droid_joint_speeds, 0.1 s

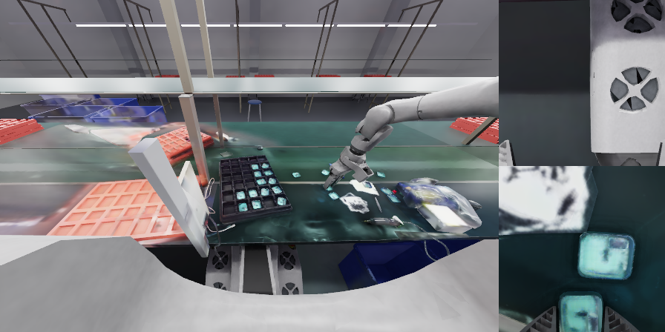R joints 24 -56 -136 -81 -87 53 -11, 281 -393 22, 14 6 -99, -42 91 -1, 36. L joints 151 1 -9 -121 -1 33 -8, -176 288 -242, 37 0 -93, 0 -100 0, 118. Base. Camera -229 24 564, 78 0 -63, 0 -100 0

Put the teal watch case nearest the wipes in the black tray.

[0.00, 0.01, 0.00, 0.04, 0.00, 0.00, -0.12, 0.76, 0.00, 0.00, 0.00, 0.00, 0.00, 0.00, 0.00, 0.01, 0.000, 0.000, 0.00]
